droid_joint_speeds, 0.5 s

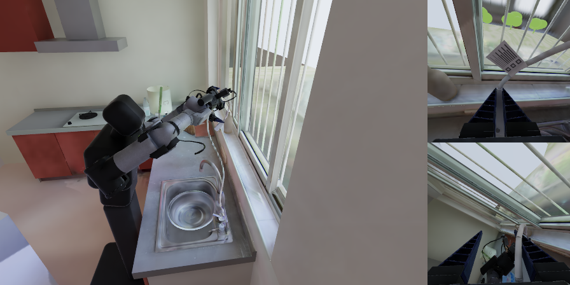R joints -132 -26 90 -51 -157 8 -64, 546 280 654, 55 83 1, 46 -29 -84, 74. L joints -29 60 21 -84 66 58 92, 587 472 386, 92 -9 -37, -3 -99 17, 14. Camera 381 -936 1048, 8 86 -51, 100 -10 0

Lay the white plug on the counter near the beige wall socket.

[-0.08, -0.01, 0.13, 0.14, 0.58, 0.59, -0.11, 0.30, 0.16, 0.21, -0.09, 0.23, -0.05, -0.06, 0.78, 1.00]
